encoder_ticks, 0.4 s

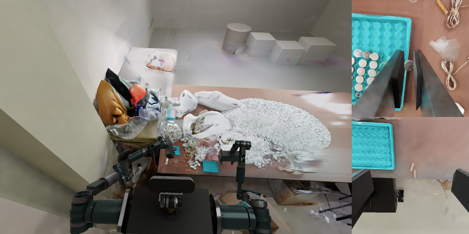R joints -72 73 99 -112 16 133 -5, 420 -418 124, -2 -2 -100, 3 -100 2, 80. L joints -128 -98 150 -70 -35 76 22, 524 4 49, 9 -35 -93, -98 -17 -3, 9. Camera -123 -5 1278, 66 0 -75, 3 -100 3
1233,2878,3178,774,2230,3565,1989,80,593,936,3760,1249,1650,2912,2293,9

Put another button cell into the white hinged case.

1233,2878,3178,774,2230,3565,1989,80,627,1010,3751,1142,1582,2971,2555,4
